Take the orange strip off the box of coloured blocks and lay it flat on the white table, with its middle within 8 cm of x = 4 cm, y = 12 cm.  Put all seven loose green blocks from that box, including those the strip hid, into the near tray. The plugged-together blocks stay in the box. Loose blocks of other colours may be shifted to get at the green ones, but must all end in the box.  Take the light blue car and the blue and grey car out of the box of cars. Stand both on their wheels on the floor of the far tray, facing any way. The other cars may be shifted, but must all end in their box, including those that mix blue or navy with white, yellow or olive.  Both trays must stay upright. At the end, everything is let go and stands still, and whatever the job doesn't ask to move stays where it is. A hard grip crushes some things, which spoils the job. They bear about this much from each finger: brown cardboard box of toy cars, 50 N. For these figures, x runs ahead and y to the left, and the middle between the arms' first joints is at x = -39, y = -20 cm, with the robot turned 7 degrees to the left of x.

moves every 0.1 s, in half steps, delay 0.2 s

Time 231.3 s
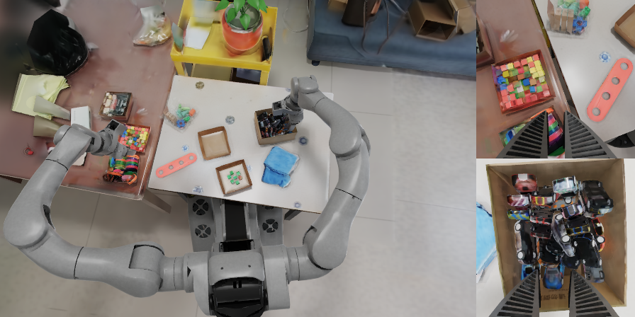C572 R556821395498600500488500599045e583705321 L384798355512597521588500453022e374675265

R496512496
R496512496
R494512496
R494510498
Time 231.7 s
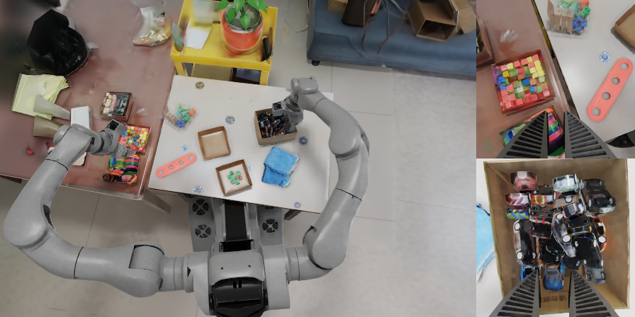C572 R556822395498600500488500599045e583706321 L384798355512597521588500453022e374675265

R496508498
R494506496
R494506496
R494506496
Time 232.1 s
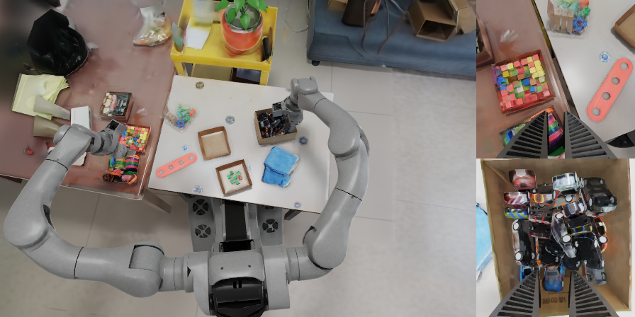C572 R556823395498600500488500599045e583707321 L384798355512597521588500453022e374675265

R494504496
R496504498
hold
hold
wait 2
